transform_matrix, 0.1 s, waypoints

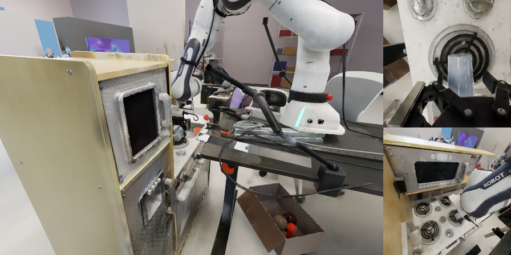R 559 27 38, -4 2 -100, 100 3 -4, 74. Camera 148 819 469, 35 -85 -40, -92 -39 0
matrix: -0.025 0.999 -0.044 0.559 0.999 0.026 0.023 0.027 0.024 -0.043 -0.999 0.038; gripper: 0.074

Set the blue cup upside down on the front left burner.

matrix: -0.012 1.000 -0.001 0.555 0.937 0.011 -0.350 0.030 -0.349 -0.005 -0.937 0.040
